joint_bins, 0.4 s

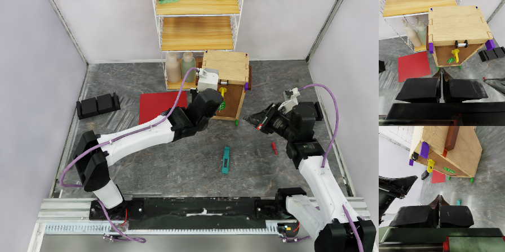R joints 3 50 33 -5 -31 41, 275 -176 206, 77 57 -30, 17 -63 -75, 0. L joints -59 94 80 -16 -44 -21, 329 -27 247, 92 -18 -36, -19 -98 1, 0. Camera -189 12 955, 50 2 -87, 0 -100 -3

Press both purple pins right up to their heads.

175 138 157 108 207 102 0 142 128 131 132 144 140 0
